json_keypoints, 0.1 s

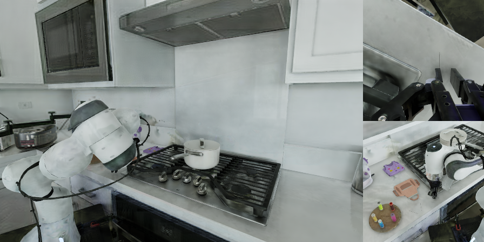R 220 -274 21, -1 0 -100, 62 79 0, 16. Camera -811 -56 465, 82 -54 -17, -55 -84 -1
{"arm": {"points": [220.8, -274.6, 141.2, 208.6, -288.5, 21.2, 231.1, -260.0, 21.2]}}

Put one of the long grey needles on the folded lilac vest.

{"arm": {"points": [208.5, -272.4, 148.9, 197.8, -285.9, 28.8, 220.0, -257.5, 29.1]}}
